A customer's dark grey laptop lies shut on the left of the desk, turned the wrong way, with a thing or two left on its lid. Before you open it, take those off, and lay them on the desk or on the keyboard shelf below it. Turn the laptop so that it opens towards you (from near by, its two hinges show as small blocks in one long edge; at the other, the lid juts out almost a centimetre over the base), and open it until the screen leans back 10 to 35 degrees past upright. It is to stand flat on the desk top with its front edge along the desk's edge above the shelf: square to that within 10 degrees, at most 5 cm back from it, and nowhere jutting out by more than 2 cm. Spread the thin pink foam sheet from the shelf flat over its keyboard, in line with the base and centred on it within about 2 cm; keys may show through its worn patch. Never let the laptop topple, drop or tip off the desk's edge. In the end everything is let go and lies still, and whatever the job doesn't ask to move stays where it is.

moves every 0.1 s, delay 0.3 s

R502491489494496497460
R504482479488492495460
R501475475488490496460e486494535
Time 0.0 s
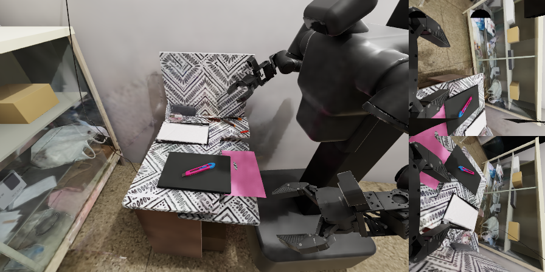C538 R535612473423558472467503594108e670564478 L541614307419555518523501597108e674574318

R499478474488490495469e482492540
R499487471489490493485
R495489470491491495493
R495491474493493497500
R492497473495494497500
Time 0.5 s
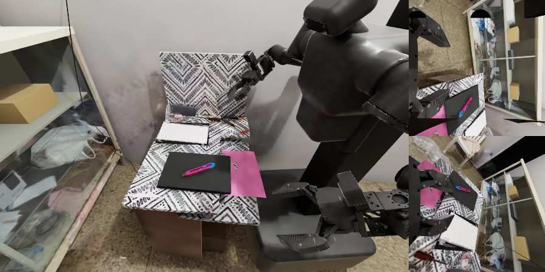C538 R537604460435556449456527586062e664564490 L541614307419555518523501597108e674574318

R490502468495495496500e469508525
R490502464495494497500e466508524
R489507465497495497500
R487511466499497498500
R487512466500497498500
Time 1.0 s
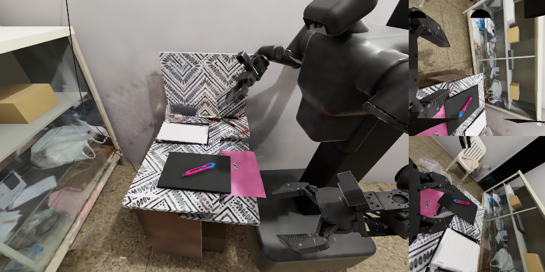C538 R533603445445554436450540577058e650569502 L541614307419555518523501597108e674574318

R487513467501497499500
R486515469502498500500
R486517470502499499500
R486518470503499499500
R485518471504499500500
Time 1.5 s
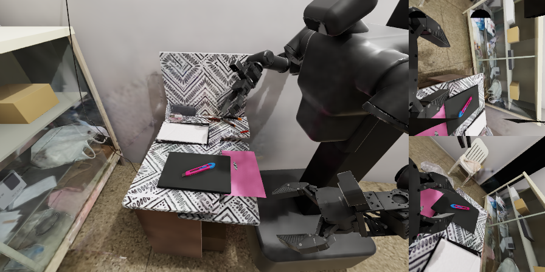C538 R526609429449556435448541575058e633575509 L541614307419555518523501597108e674574318

R484518472504500501500
R483519473505500501500
R484520472505501501500
R484520473505501501500
R485521473505501500500
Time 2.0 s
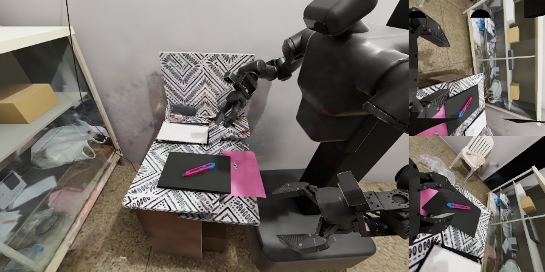C538 R519620417449561440450535579058e616584508 L541614307419555518523501597108e674574318

R483522475506501501500
R483521475506501501500
R484522475507501501500
R483522476507502501500
R485521477506502501500
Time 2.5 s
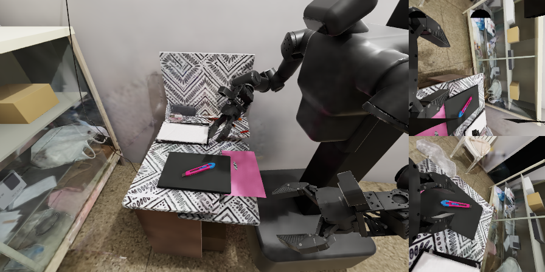C538 R510632405447567449452525584058e603595495 L541614307419555518523501597108e674574318

R491513484504501501500
R493511488503500501500
R491512490504501501500
R492512489503501500500
R494509491502501500500
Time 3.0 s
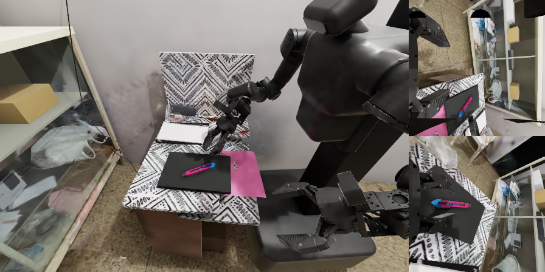C538 R503641396444571458454515588058e595602482 L541614307419555518523501597108e674574318

R495507494503501501500
R496505494
R497504495
R496504497501500500500
R496504496
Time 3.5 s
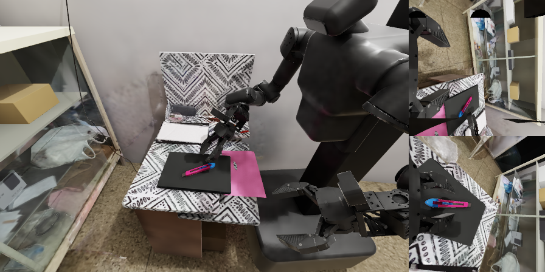C538 R500646392442573463456510589058e592603477 L541614307419555518523501597108e674574318

R497503496502501501500
R497503496
R499502496
hold
hold
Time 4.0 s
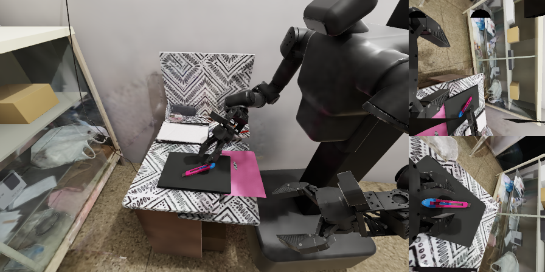C538 R499649391442573465456508590058e590604474 L541614307419555518523501597108e674574318

hold
R496512498
R492525496
R495527496
R496520497
R497512498
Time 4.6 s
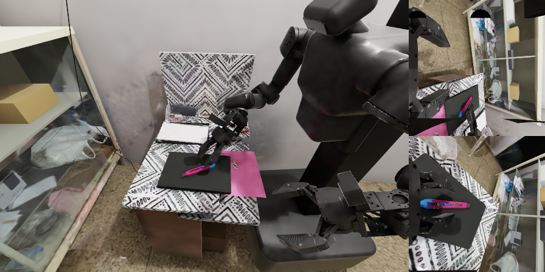C538 R497652390441573465456508590058e590604473 L541614307419555518523501597108e674574318

R498508499
R499503498500500500460
R500501499500500500460
R500500500500500500460
R500500500500500500475
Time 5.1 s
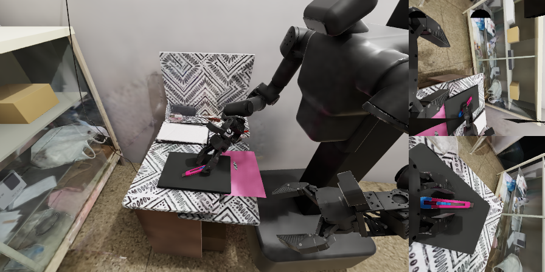C538 R495660389441573465456508590054e590604472 L541614307419555518523501597108e674574318

R500500500500500500481
R500500500500500500481
R500500500500500500481
R500493500
R500486500
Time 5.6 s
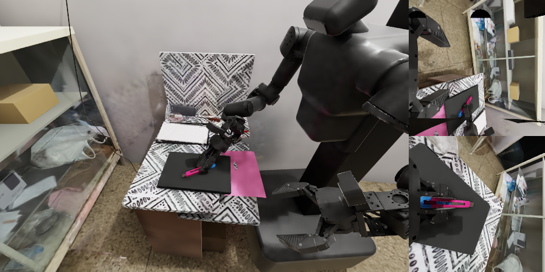C538 R495660388441573465456508590025e589604472 L541614307419555518523501597108e674574318

R499472499
R498463500
R496473499e492498500
R496488499e494498502
hold
hold
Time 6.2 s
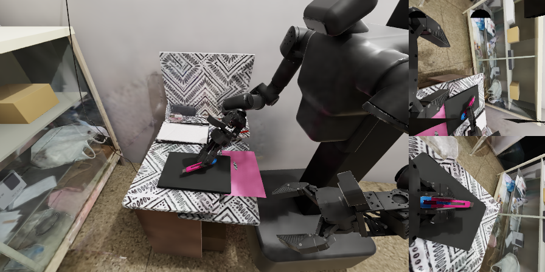C538 R496650388442574466456508590025e589604471 L541614307419555518523501597108e674574318

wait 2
R506500515500503499490 L499508513496505502500
R512500528500506499490 L497516525492509503500
R512501530501507499490 L499519528494509502500e504480478
R514501528500507498490 L499518528494510502500e500480470
R515501531500507498490 L501521531492512501500
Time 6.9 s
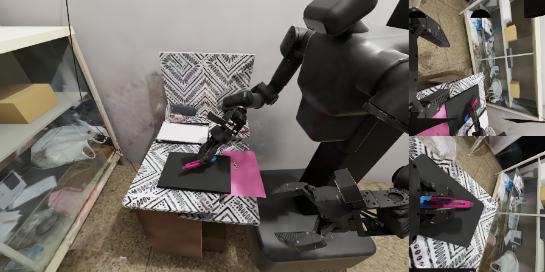C538 R497648392441574467459508591025e589604473 L540616310418554519527507596108e674573317

R513502530500506499490 L500518527493510501500
R513501529500507499490 L498517527493509502500
R515501532500508499490 L497518529492511502500e487501475
R514502528500506499490 L497515527494510501500e486502476
R514503530500506499490 L497514526493510500500
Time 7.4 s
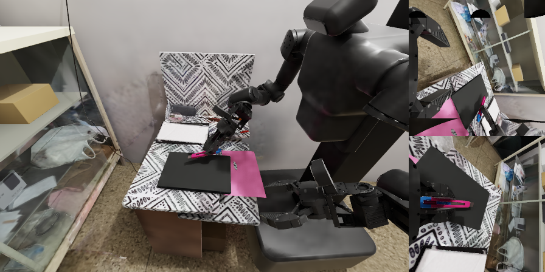C538 R503648406439575475470508595025e600603480 L539624323420554525542522588108e673568306

R515502533500507499490e530494510 L496516528491511500500
R514502530501507499490e527494507 L496513525492510501500
R514503529500507500490 L496513525493510500500
R514502532500507500490 L495515526491511499500
R514504530501506499490 L495512524492509500500
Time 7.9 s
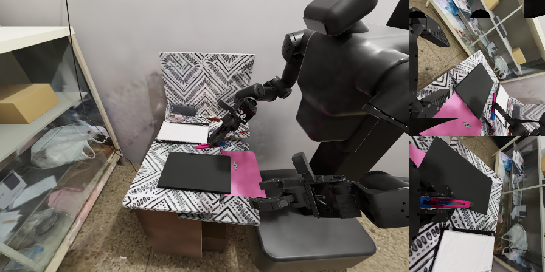C538 R509649421437576482482508598025e612600487 L537632336424557531557535574108e665570295

R514503529501507500490 L495510525493509500500
R516503532500507500490 L495512528492511499500
R515504529500506499490 L495509525493510499500
R514503531501507500490e526487504 L495509525492510499500
R515503532500507500490e529486503 L494511527491511498500
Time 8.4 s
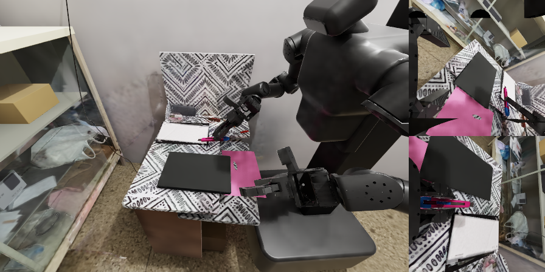C538 R515649436435575490494508599025e624595492 L535639347431563535569544557108e652576286

R515504529500506500490 L494508525493510498500
R514504531501507500490 L494508524492510498500
R516504533501507500490 L494511525490511498500
R514504529501506500490 L494509524492510498500
R515505530501506500490 L494509523492510498500
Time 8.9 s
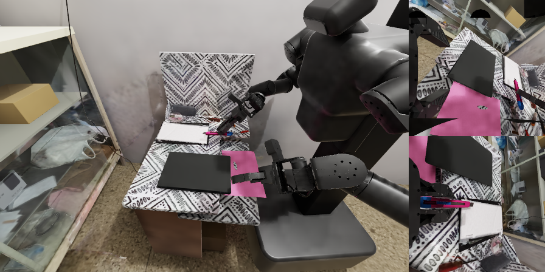C538 R522651450434575497505508600025e636588495 L532644359439571536579549537108e634584282

R515504533500507501490 L493511524491510497500
R515505530500507500490 L493509522493509497500
R515508530501507500490 L492510524491510497500
R515510532501507501490 L491512526488512496500
R512509524501505500490 L494508521492508497500
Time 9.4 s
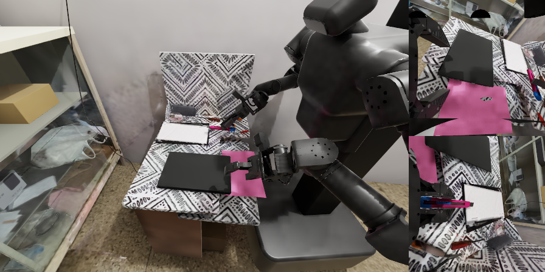C538 R529653467433574506517508598025e647580496 L530650371450580534586549512108e612594287

R508516514 L492508519492508497500
R504523509500502500490 L492512525488511495500
R504523506e502508489 L488511528487512496500
R502515501 L489510525488511496500
R500508500 L492507515492507497500
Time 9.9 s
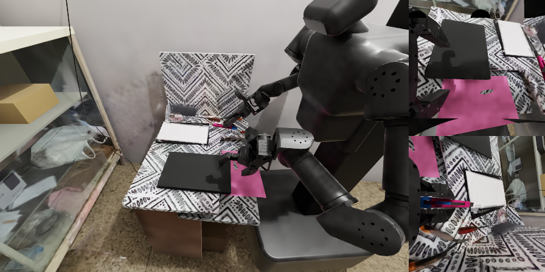C538 R533658476433573511524508597025e652577494 L527655381461588527590543491108e596599295

R500506500 L493504509496504499500
R499503500500500500514 L497503503
R499501500500500500511
R500500500500500501509
hold
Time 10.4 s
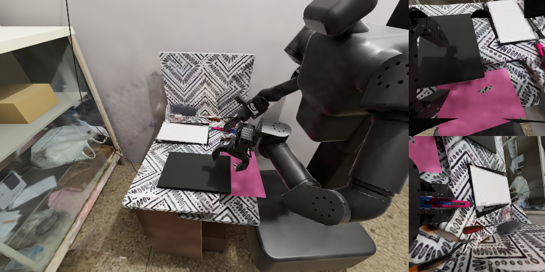C538 R534664477434574511525508597025e652579491 L523658390469593519590535474108e581600307

R502501500
hold
hold
R500492500
R500484500
